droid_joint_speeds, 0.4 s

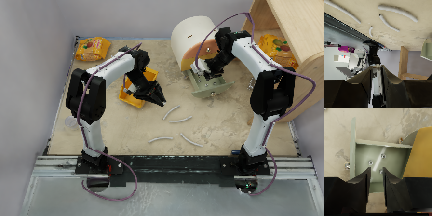R joints 13 112 97 -69 -30 -104, 381 -158 129, -3 50 -87, 88 42 21, 24. L joints -25 110 85 -75 37 -86, 239 47 140, -37 -49 -79, 87 -47 -12, 18. Camera -168 31 879, 46 1 -89, 1 -100 -1

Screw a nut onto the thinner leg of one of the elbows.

[0.01, 0.07, -0.01, 0.00, 0.02, 0.00, 0.73, 0.00, 0.00, 0.00, 0.00, 0.01, 0.01, 1.00]
